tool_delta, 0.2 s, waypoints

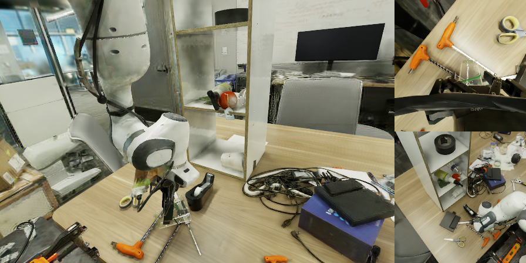R -143 508 480, -21 98 -4, -18 0 98, 80. Camera 563, -3 41 91, 100 7 0

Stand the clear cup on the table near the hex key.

R500504514500499499493
